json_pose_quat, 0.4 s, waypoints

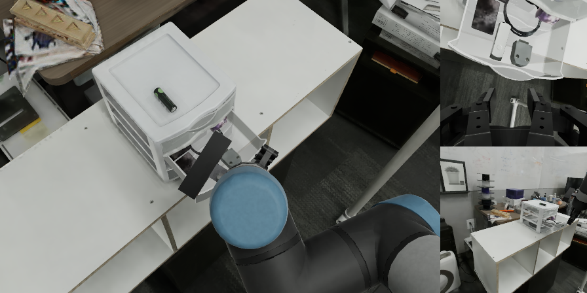R 481 -67 138, 30 -35 -89, 21 -88 42, 35. Camera 316 141 785, 34 -30 -89, -65 -76 1
{"arm": {"position": [0.481, -0.067, 0.138], "rotation": [0.199, 0.962, 0.135, 0.127], "gripper": 0.035}}

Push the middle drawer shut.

{"arm": {"position": [0.474, -0.062, 0.096], "rotation": [0.365, 0.879, 0.254, 0.171]}}
